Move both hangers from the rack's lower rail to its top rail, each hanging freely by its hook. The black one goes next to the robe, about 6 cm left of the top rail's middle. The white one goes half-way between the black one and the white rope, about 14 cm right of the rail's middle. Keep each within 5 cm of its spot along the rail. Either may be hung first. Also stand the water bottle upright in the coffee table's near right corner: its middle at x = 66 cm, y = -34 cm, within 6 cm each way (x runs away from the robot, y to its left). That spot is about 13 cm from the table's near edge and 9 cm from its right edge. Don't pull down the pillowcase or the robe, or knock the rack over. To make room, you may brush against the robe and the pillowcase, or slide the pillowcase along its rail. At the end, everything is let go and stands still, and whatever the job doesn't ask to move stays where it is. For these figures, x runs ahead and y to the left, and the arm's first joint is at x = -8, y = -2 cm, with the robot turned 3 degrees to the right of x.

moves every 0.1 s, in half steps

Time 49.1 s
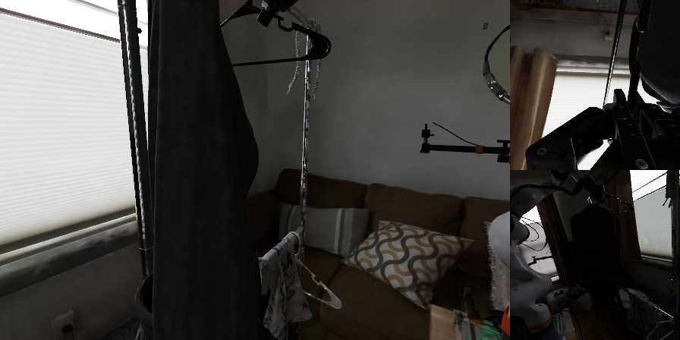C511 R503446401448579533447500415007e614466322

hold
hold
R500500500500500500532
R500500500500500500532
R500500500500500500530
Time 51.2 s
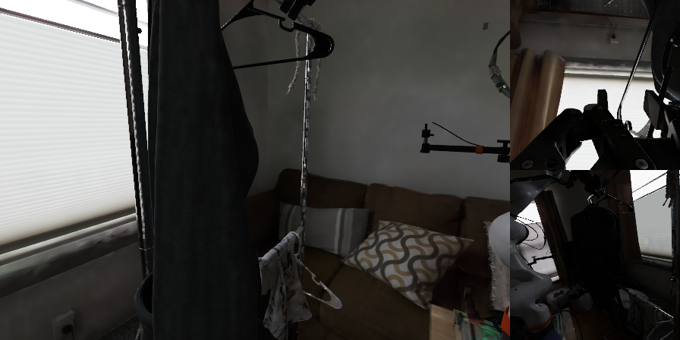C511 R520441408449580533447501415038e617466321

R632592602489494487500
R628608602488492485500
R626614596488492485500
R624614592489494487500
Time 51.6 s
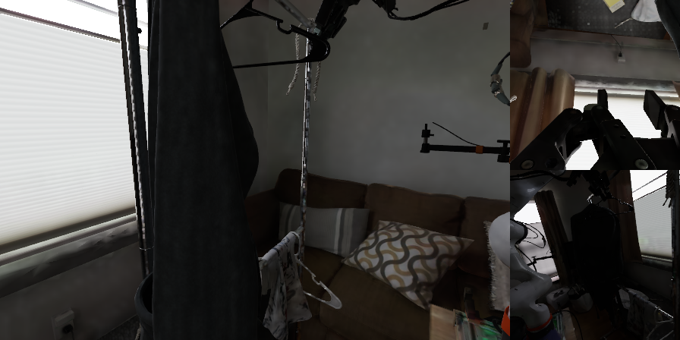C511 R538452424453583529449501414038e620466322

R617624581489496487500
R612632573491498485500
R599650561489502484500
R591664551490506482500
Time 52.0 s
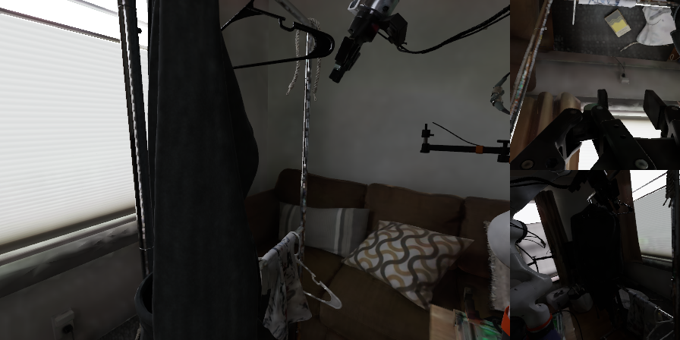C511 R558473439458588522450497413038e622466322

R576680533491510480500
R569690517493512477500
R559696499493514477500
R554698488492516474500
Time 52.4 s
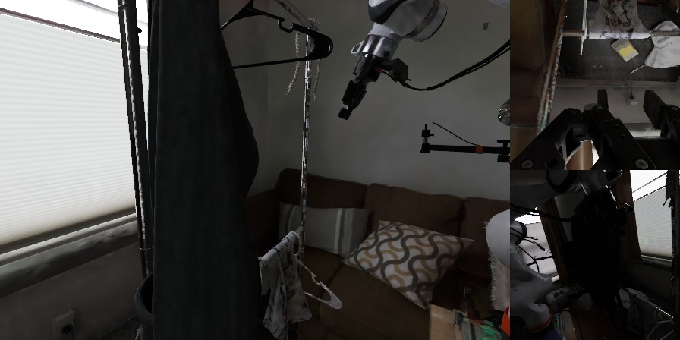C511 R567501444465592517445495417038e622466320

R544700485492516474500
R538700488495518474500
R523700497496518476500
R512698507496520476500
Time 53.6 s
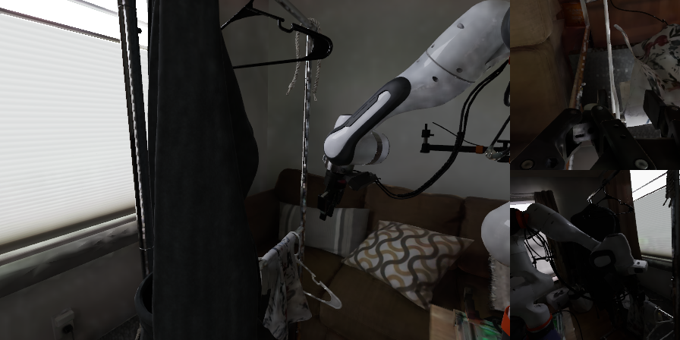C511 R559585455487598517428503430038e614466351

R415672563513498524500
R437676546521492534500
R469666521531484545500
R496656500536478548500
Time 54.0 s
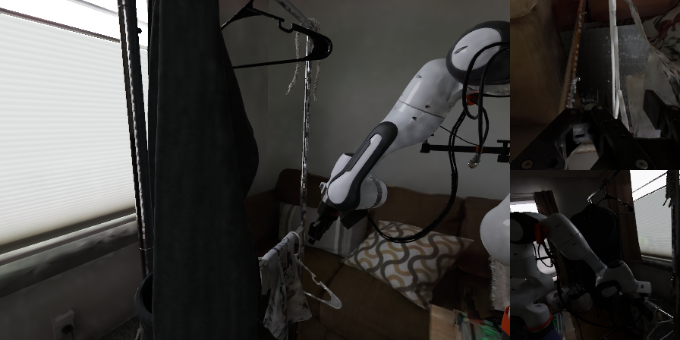C511 R554611461472592529431501428038e617475378

R506620490535478543500
R501588487528480538500
R482544496518486528500
R468512506509490520500
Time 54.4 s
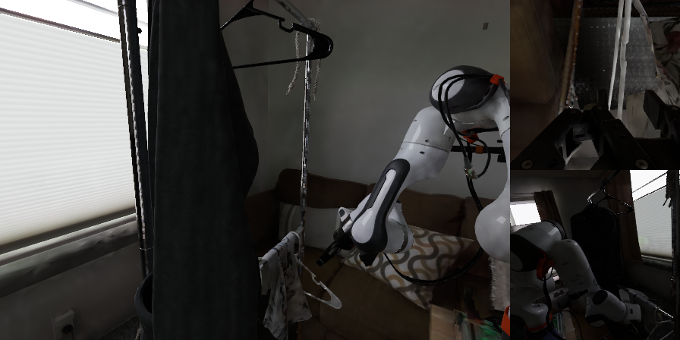C511 R560627457456582538436501423038e628489397

R462490512504494512500
R460478515502494508500
R462476516503496507500
R466478517501496505500
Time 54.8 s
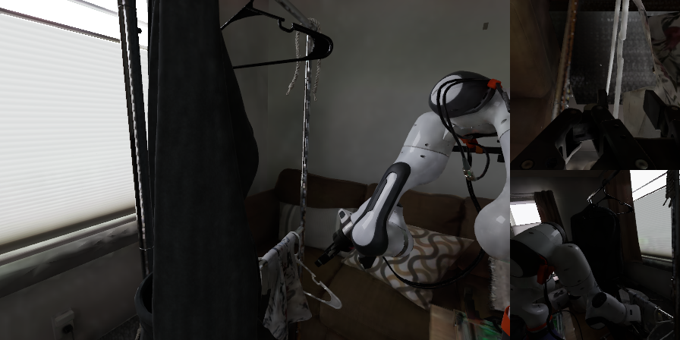C511 R557626458453580538438501422038e629491399

R476486513
R486494508
R495502501
R499506497
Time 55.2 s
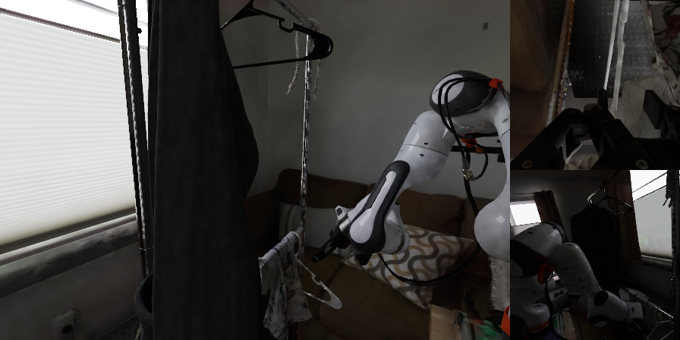C511 R555624459452579539438501421038e630491399

R500506496
R499504497
hold
hold
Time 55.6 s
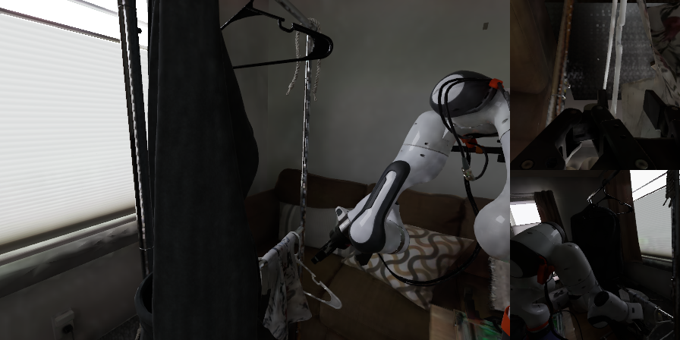C511 R555625459452579538438500421038e630492400

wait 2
R487522511
R473544521
R460568532
R452588541
R456588541
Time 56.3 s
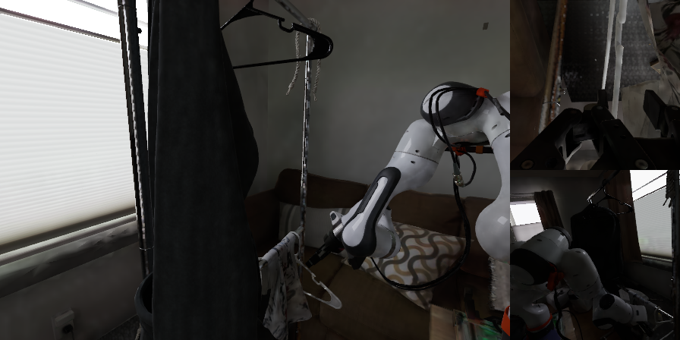C511 R549632462451579536438497421038e627498404

R461584541
R477560530505502496500
R491538523508502495500
R501522514508502495500
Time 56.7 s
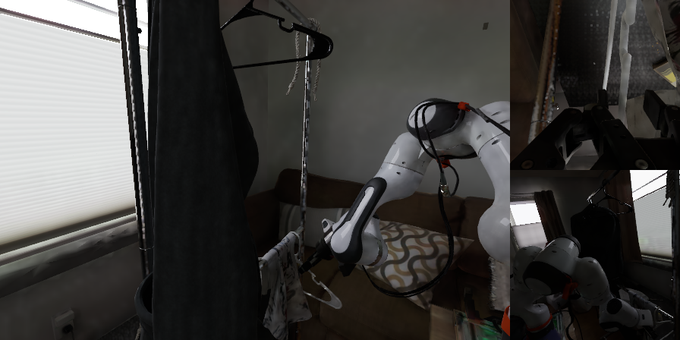C511 R545639465450579535438496422038e623505410

R508512510508500495500
R510508506508500495500
R511508505506500494500
R508508502505500496500
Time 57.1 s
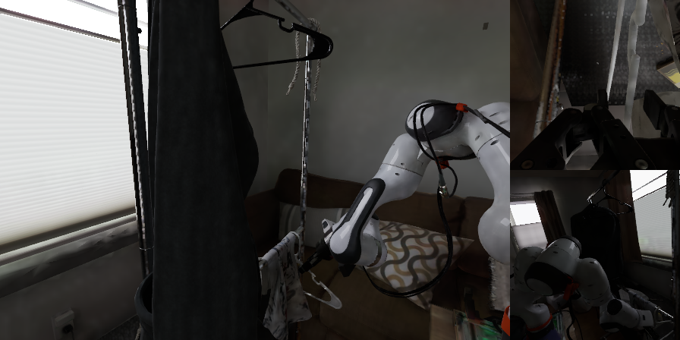C511 R545640466451579537438498422038e623506410

R503506499
hold
hold
hold
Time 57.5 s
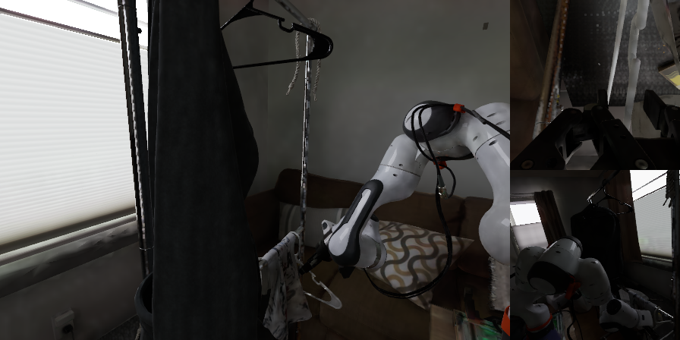C511 R545641466452579538438500421038e621507410

hold
hold
R500500500500502500462
R500500500500502500462
R501500498500500500465
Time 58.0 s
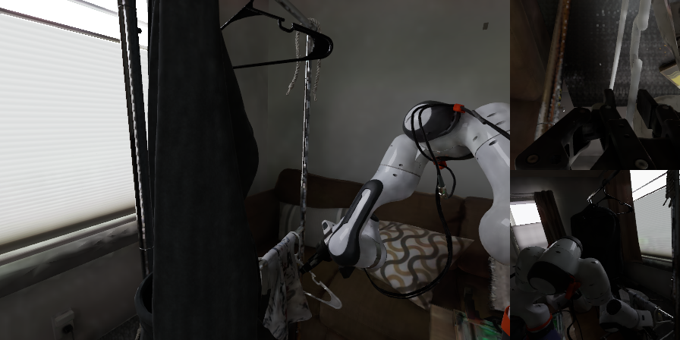C511 R546641466452579538438500422021e621507410

R499500497500500500474
R499500497500500500484
R499500497500500500492
R499500497500500500493
R499500497500500500493
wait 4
R508472495495500492493
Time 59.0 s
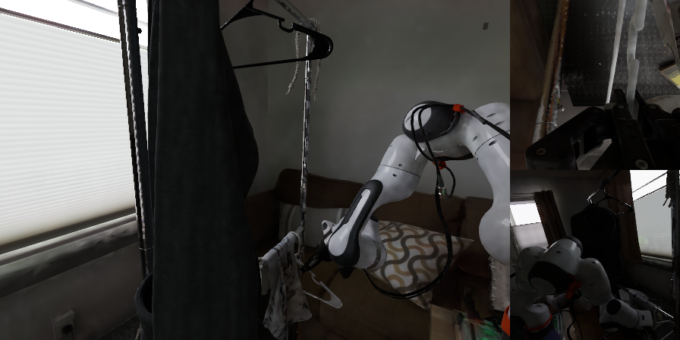C511 R545641466452579538438500422007e621506409

R512446491488500485493
R518418485483500478493
R522394479479498473493
R533388466475498468493
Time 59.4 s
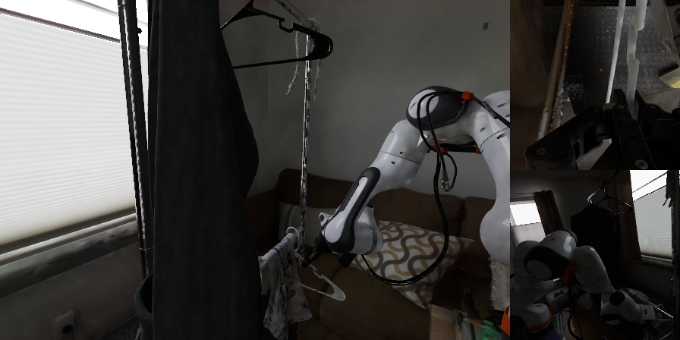C511 R547634467459585533438500421007e618496403

R545392453471500466493
R564394438469502462493
R580394431468502460493
R591388429468504457493
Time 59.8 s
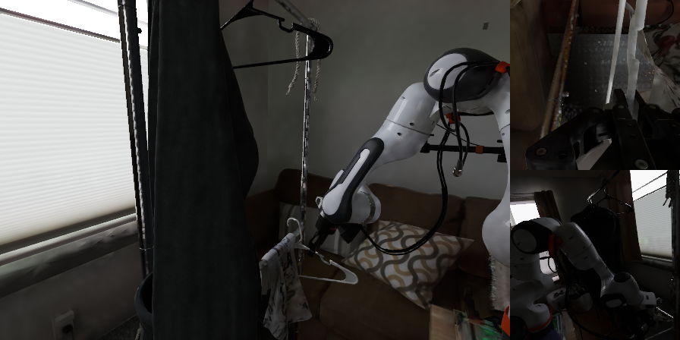C511 R552620461473594519439499421007e615480385

R597380430467504454493
R597376437469504455493
R596376446469502455493
R590376461474502458493
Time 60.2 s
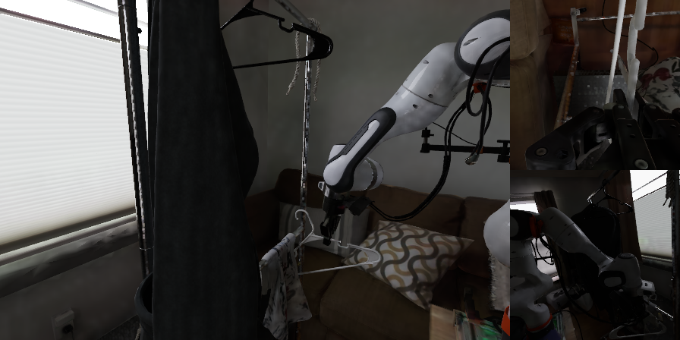C511 R564604452492600503439498421007e615470367

R583378471476502462493
R572368478480502467493
R564356480483500473493
R553330486489500479493
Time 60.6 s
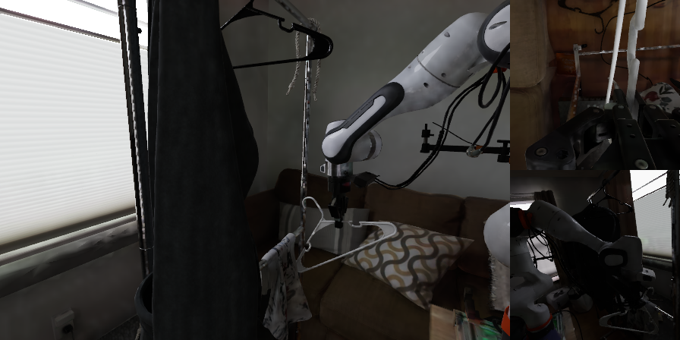C511 R571589448504600494438498421007e615467357

R545308488495500485493
R536294487498498492493
R529286483501498498493
R516288477504496505493
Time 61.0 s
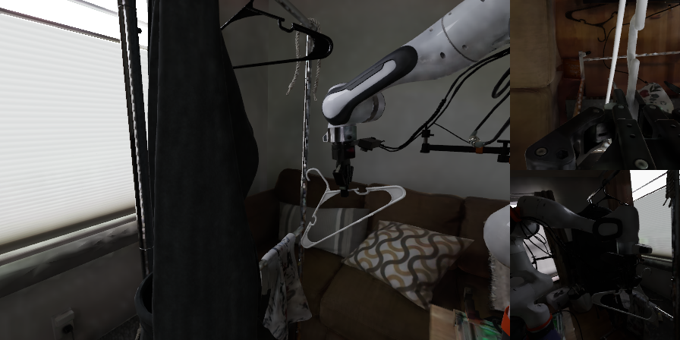C511 R574557447508599494438500421007e616465344

R508292472507496511493
R495296466511496516493
R485300463514496520493
R476304459518494525493
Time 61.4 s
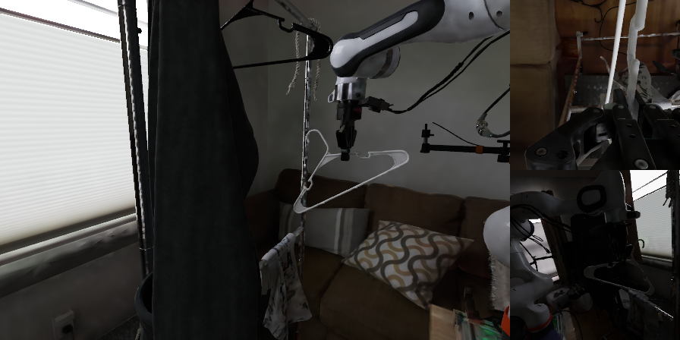C511 R570526442498600501440500420007e617465331

R468308457520494529493
R463312456521494531493
R460316454522494532493
R460316459522494532493
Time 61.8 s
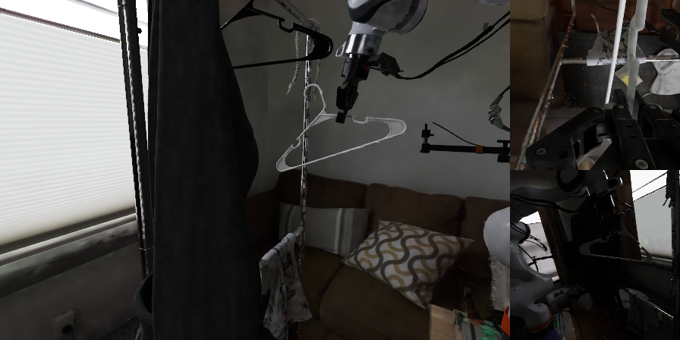C511 R561497436479597514442499419007e618466320

R459318461522492530493
R459316470520492529493
R460316480518494528493
R462314493515496526493
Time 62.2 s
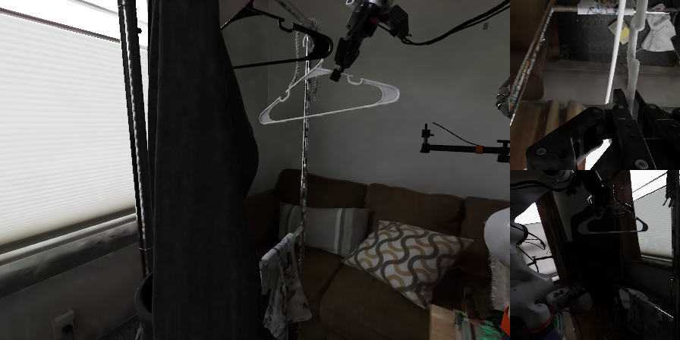C511 R553468430461588527445501416007e619467317

R464312506513496524493
R466326517509498520493
R472340527506498518493
R478380531502498513493
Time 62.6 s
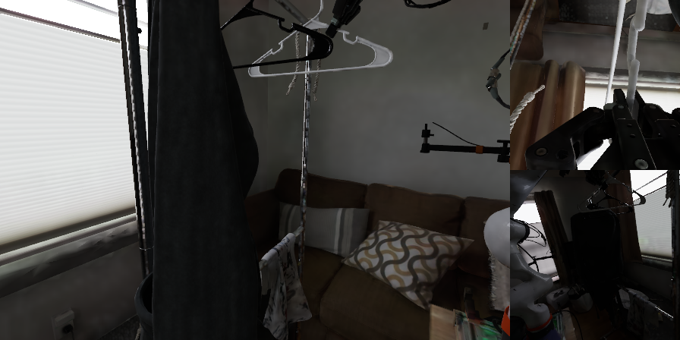C511 R548441428450580534446503416007e619466323

R484412534498500508493
R488452530495500504493
R493480526493500500493
R501498522492502498493
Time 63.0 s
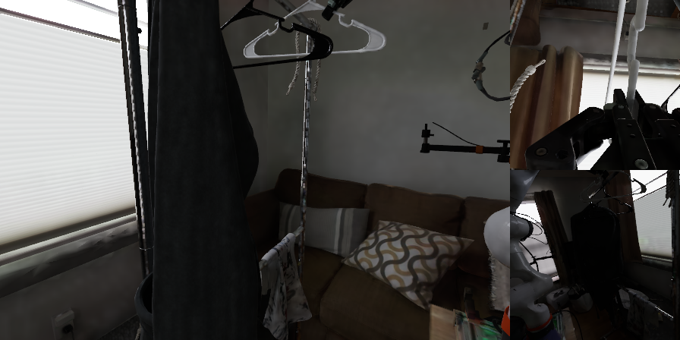C511 R546431430447577534448502415007e618465332

R504506516492502498493
R505508515493504496493
R506508513495504497493
R508508514495504497493
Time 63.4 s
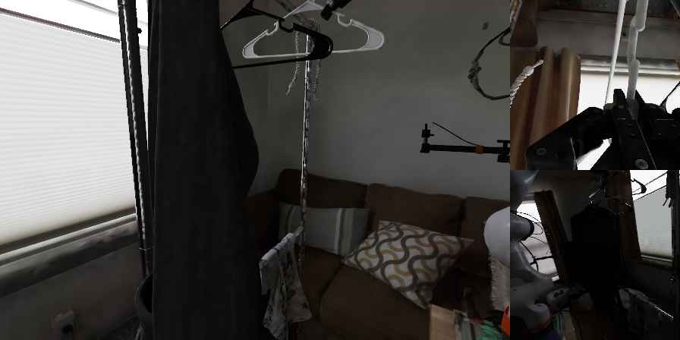C511 R545431430446578533448500415007e618464334

R509508515
R512506512
R509502508
R506500501
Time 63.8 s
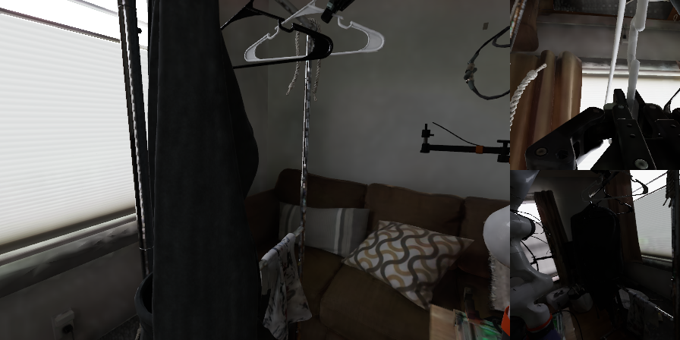C511 R546432432448579532447499415007e618464336

hold
hold
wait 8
R480506514
R457508528
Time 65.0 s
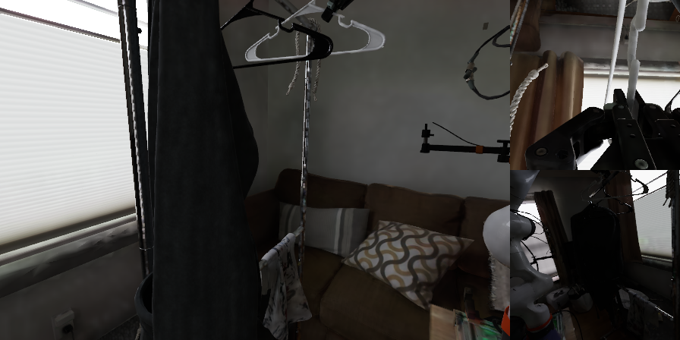C511 R546432432448579533446500416007e618464336

R434510542
R418504558
R414500564
R414496567503498507493
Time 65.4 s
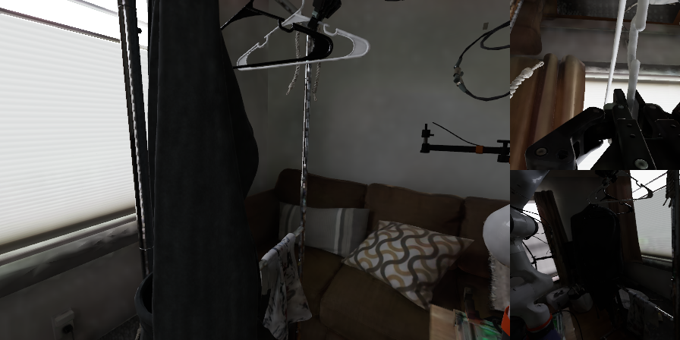C511 R537436437451581533445501416007e615465343

R433504553502498508493
R449514537502496508493
R468524522502498508493
R479532511503498507493
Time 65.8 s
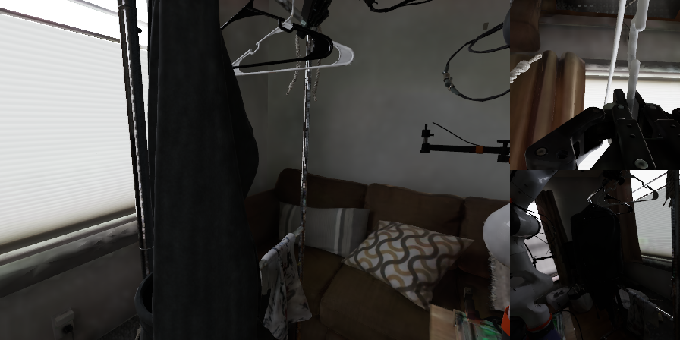C511 R531440443450581532446500416007e614465347

R485538502504498505493
R490542496504498505493
R498530496504498505493
R500516496504498505493
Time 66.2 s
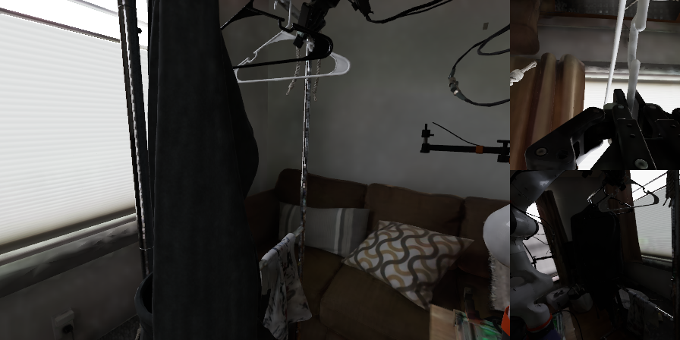C511 R529446443451581532445500416007e615465342

R501504498503498507493
R498498499503496507493
R496496502503496507493
R495496504503496507493
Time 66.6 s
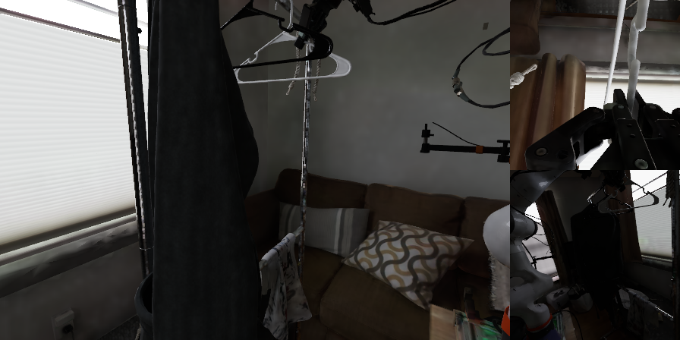C511 R530446442451581533445500416007e615465340

R496496502501496505493
R496496500
R497496498
R495496497
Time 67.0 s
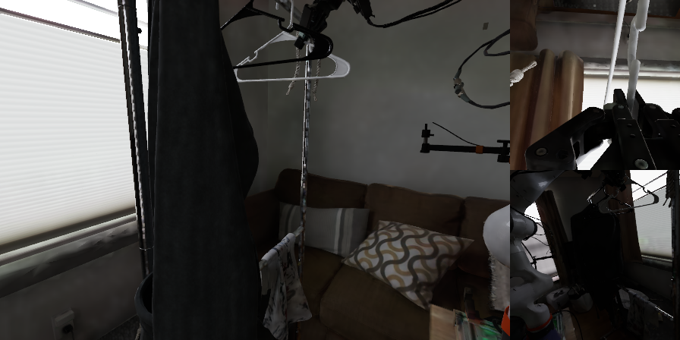C511 R530446443448579532446500416007e615465339

R495498497
R497498498
hold
hold
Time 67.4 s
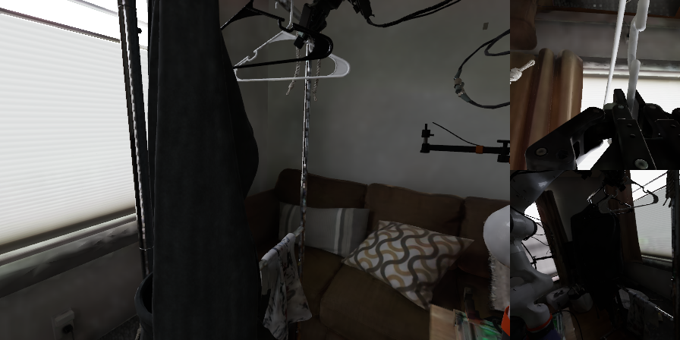C511 R530446442448579532447500415007e615465339

hold
hold
R499500502500500500531
R499500502500500500531
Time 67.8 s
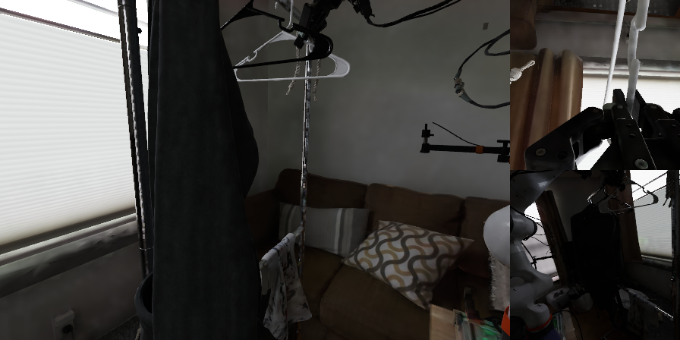C511 R530446442448579532447500415013e615465339

R499500502500500500530
R499500502500500500521
R499500502500500500512
hold
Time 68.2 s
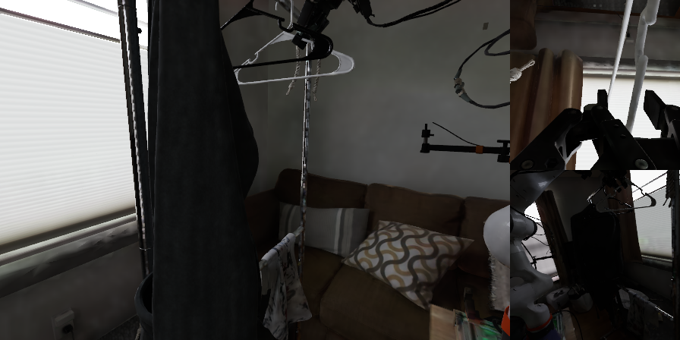C511 R530446442448579532447500415038e615465339

hold
hold
hold
hold
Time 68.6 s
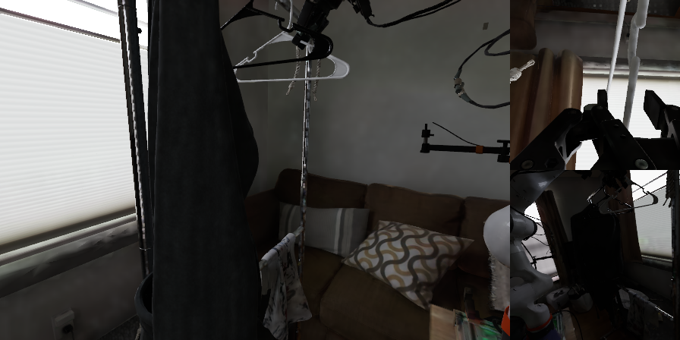C511 R529446442448579532447500415038e615465339

hold
hold
hold
R519474488
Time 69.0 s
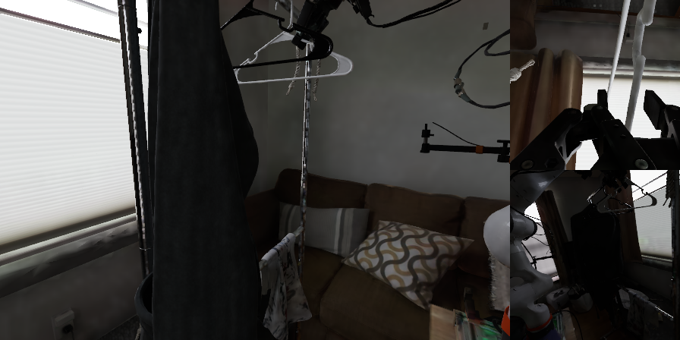C511 R529446443448579532447500415038e615465339

R537448478
R577454446498502496500
R611470418495502492500
R635516395492504490500
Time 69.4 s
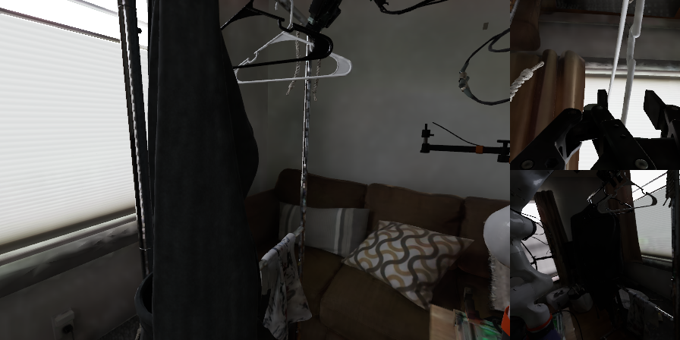C511 R539440438449579533446500416038e617465335

R646554381491506488500
R645602382491506485500
R637636387489504484500
R618672410489502484500
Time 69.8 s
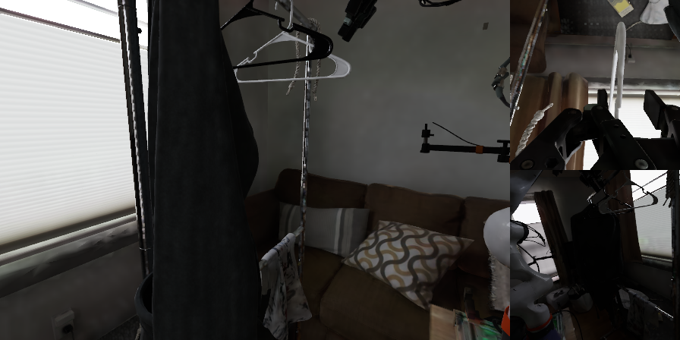C511 R559448424455584531444500417038e620467317

R600696432489498484500
R573714461489496484500
R554720488492494483500
R539720510493494481500
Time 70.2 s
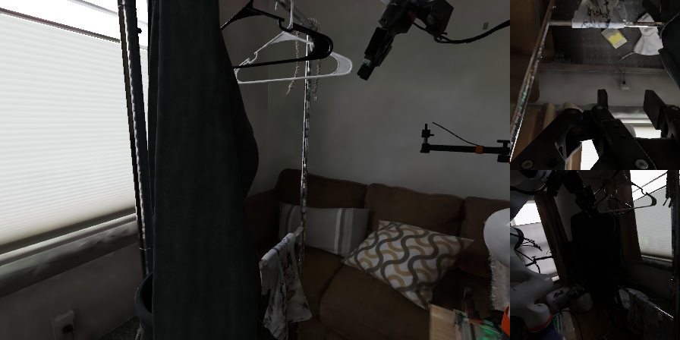C511 R569476419460589523447498415038e622472303

R533718523494494480500
R527714528496494479500
R523708531497492477500
R523704528497492477500
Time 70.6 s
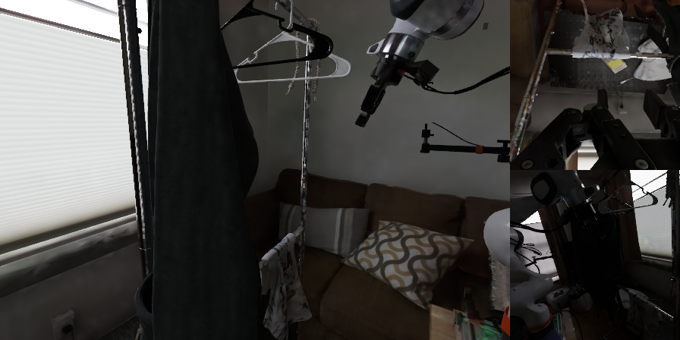C511 R572507425466592516450497413038e621474301

R524698529497490477500
R515696533497490477500
R506694536496490479500
R481690538497492482500
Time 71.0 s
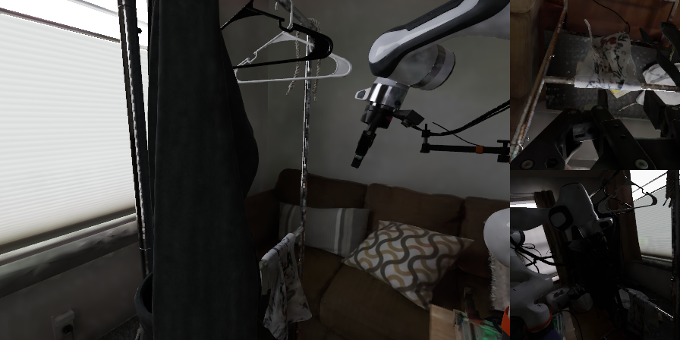C511 R573536429472595512454498411038e619472305

R463684538498492485500
R434672539499492490500
R410662536499492495500
R380644535500494500500
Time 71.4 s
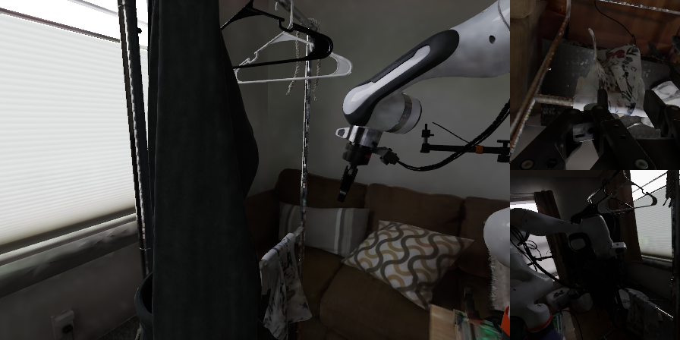C511 R564563435478597511458501409038e616467319

R358630533500496504500
R339614530500498507500
R323600528500500512500
R317592531500500512500
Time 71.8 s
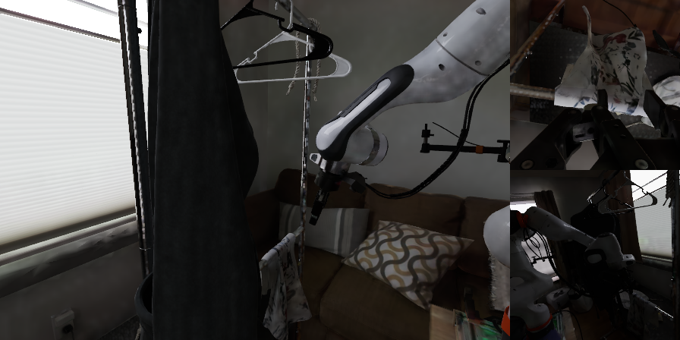C511 R543581438476596513460502408038e612466340

R313588533500500512500
R311592537498502511500
R311596537495504511500
R315608534488508500506
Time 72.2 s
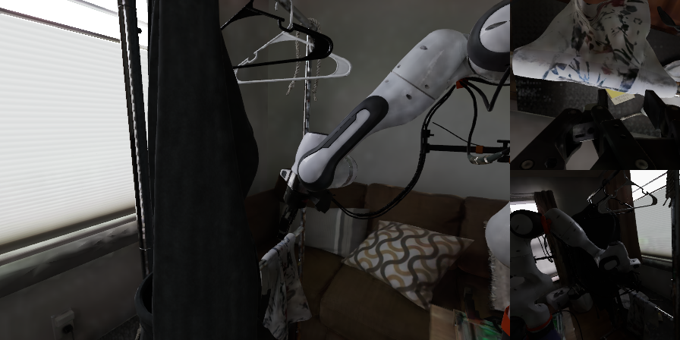C511 R521593440474595515461504408038e609469363

R324618535483512490506
R337630536477518469515
R353634534471522452511
R392598535478520459509
